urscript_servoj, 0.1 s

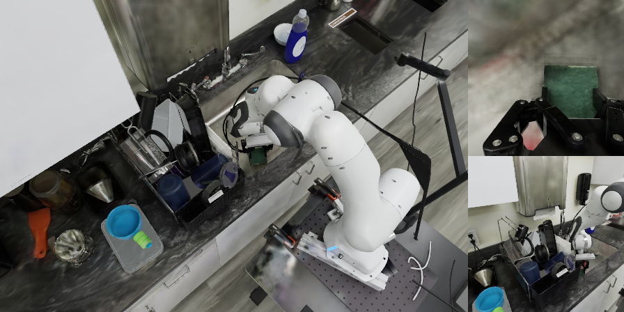R joints 2 54 -13 -109 30 140 2, 484 -90 22, -29 18 -94, 61 80 -3, 64. Camera 69 466 1367, 32 -32 -89, -70 -71 0
servoj([0.0285, 0.9436, -0.2238, -1.9051, 0.5177, 2.4485, 0.0320])
rq_move(70)

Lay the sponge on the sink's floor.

servoj([0.0024, 0.9552, -0.2049, -1.8885, 0.5442, 2.4486, 0.0200])
rq_move(186)
